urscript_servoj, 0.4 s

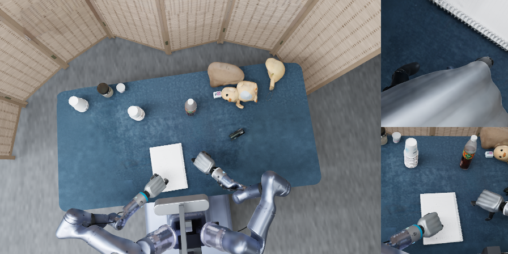R joints 57 -76 -6 -117 -51 54 -59, 314 -101 77, -7 9 -99, 82 58 0, 78, tips 17 71 135, 20 134 151, -9 77 98, -18 85 79, -40 99 85. L joints -37 -71 11 -121 76 47 72, 219 161 58, 4 17 -98, 52 -85 -12, 99, tips -18 65 132, -10 154 141, 9 86 83, 29 82 78, 45 94 67. Camera 323 -24 1411, 15 -2 -99, -8 -100 1
servoj([1.0012, -1.3192, -0.1028, -2.0359, -0.8936, 0.9502, -1.0327]) # right
rq_move(52) # right
set_thumb([0.017, 0.071, 0.135]) # right
set_index([0.020, 0.134, 0.151]) # right
set_middle([-0.009, 0.077, 0.098]) # right
set_ring([-0.018, 0.085, 0.079]) # right
set_little([-0.040, 0.099, 0.085]) # right
servoj([-0.6425, -1.2323, 0.1888, -2.1157, 1.3215, 0.8148, 1.2561]) # left
rq_move(14) # left
set_thumb([-0.018, 0.065, 0.132]) # left
set_index([-0.010, 0.154, 0.141]) # left
set_middle([0.009, 0.086, 0.083]) # left
set_ring([0.029, 0.082, 0.078]) # left
set_little([0.045, 0.094, 0.067]) # left

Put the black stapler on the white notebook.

servoj([1.0014, -1.2744, -0.0952, -1.9579, -0.8442, 0.9170, -0.9887]) # right
rq_move(59) # right
set_thumb([0.017, 0.070, 0.136]) # right
servoj([-0.5606, -1.1904, 0.3016, -2.1024, 1.5673, 0.8410, 1.2800]) # left
rq_move(18) # left
set_index([-0.010, 0.155, 0.141]) # left
